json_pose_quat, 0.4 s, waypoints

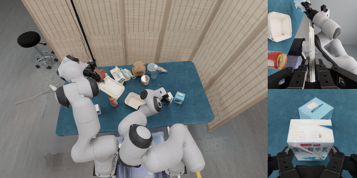R 415 -255 106, 24 -67 -71, -94 -34 0, 59. L 503 278 269, -51 -83 -21, -11 -17 98, 8. Camera -99 38 1171, 50 -1 -87, -2 -100 0
{"right": {"position": [0.415, -0.255, 0.106], "rotation": [0.221, 0.756, -0.531, 0.313], "gripper": 0.059}, "left": {"position": [0.503, 0.278, 0.269], "rotation": [0.607, 0.747, -0.212, -0.171], "gripper": 0.008}}

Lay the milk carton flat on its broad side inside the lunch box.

{"right": {"position": [0.416, -0.211, 0.153], "rotation": [0.143, 0.681, -0.694, 0.182], "gripper": 0.019}, "left": {"rotation": [0.606, 0.747, -0.212, -0.171], "gripper": 0.000}}
